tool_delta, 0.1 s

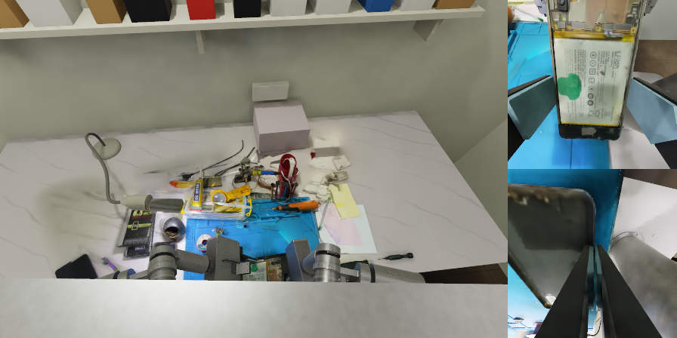R 122 809 141, -15 99 -3, 15 0 -99, 1. L -3 743 140, 68 73 0, 4 -4 -100, 72. Base. Camera 830, 1 82 57, 100 -1 0

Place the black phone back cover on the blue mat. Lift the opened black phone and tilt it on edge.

R500500500500500500499 L528502488498525496489 B500500500
